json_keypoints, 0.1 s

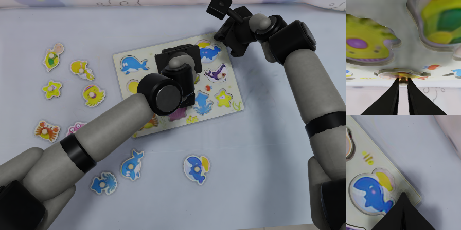R 579 -226 19, 26 44 -86, 87 -49 1, 0. L 529 -97 24, 55 15 -82, -23 97 2, 11. Camera 292 -55 620, 14 -6 -99, -5 -100 6
{"right": {"points": [548.5, -278.3, 122.2, 570.5, -220.6, 18.8, 587.9, -230.5, 18.9]}, "left": {"points": [462.9, -115.2, 121.7, 525.8, -81.5, 23.9, 533.1, -112.0, 23.2]}}

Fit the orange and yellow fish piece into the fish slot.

{"right": {"points": [548.5, -278.2, 122.2, 570.5, -220.6, 18.8, 587.9, -230.4, 19.0]}, "left": {"points": [459.9, -117.8, 120.1, 523.5, -88.4, 21.8, 529.3, -113.1, 21.4]}}
